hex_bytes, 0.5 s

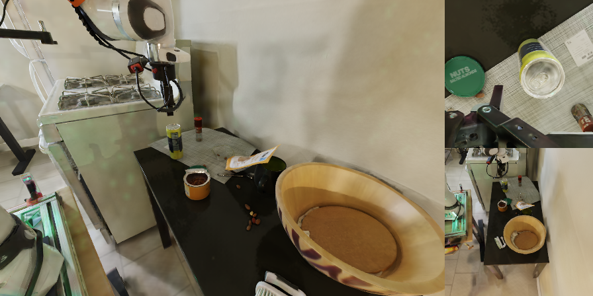R -190 235 614, -2 100 0, -36 0 93, 88. Camera 447, 2 53 85, 100 -4 0

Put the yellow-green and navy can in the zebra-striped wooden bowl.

7EA82984D814805817000
